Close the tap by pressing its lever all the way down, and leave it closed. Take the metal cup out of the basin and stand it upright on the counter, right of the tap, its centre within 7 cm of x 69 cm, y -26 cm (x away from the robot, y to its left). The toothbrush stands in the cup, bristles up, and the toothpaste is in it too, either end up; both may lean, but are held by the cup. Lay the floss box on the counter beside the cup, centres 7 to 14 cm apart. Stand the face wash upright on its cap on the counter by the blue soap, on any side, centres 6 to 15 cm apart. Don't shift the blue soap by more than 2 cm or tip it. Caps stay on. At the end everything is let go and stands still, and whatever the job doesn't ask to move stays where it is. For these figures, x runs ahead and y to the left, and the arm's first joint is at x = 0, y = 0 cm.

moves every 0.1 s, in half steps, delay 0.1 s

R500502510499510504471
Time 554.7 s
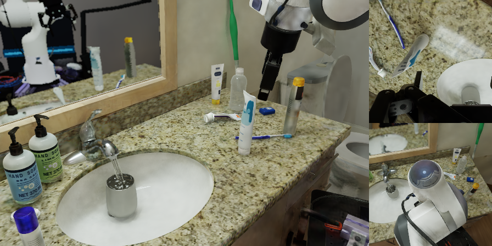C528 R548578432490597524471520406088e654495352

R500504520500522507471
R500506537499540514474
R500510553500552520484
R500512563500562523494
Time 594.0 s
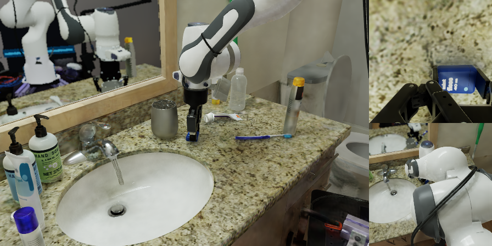C528 R509636481499600497479497402050e579505411

R510494513505498496490
R510494513505498496490
R510494513505498496490
R510494513505498496490
R509494512505500496490
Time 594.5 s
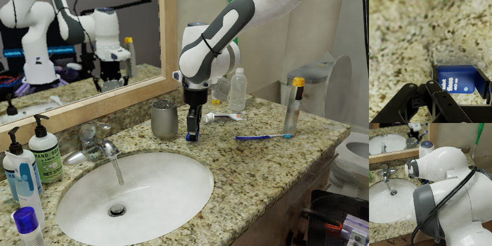C528 R509636481499600498480497402050e579505411

R506494509
R502494504
R497494500
R497494498
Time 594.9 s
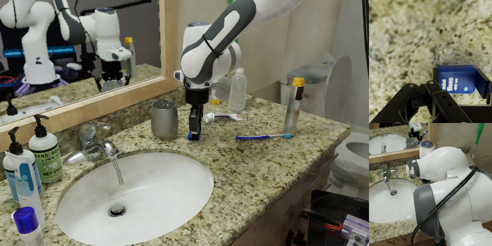C528 R511636483500600499481499402050e579505411

R497494498
R498494499
R500494500
R502494501
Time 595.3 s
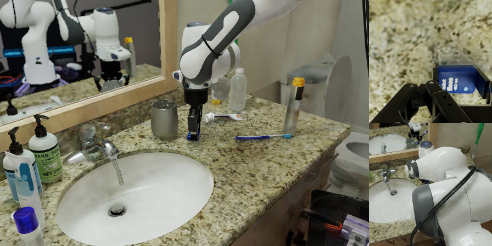C528 R510636483500600500480500402050e579505411

R502494501
R500494500
R500496500
hold
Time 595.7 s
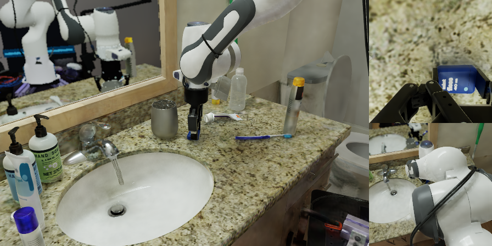C528 R510635483500600500480500402050e579505411

hold
hold
hold
R501500498498500499524
R501500498498500499524
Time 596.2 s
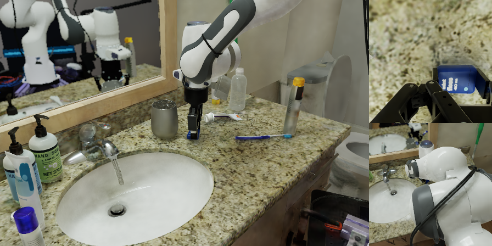C528 R510635483500600500480500402050e579505411

R501500498498500499524
R501500498498500499518
R501500498498500499509
hold
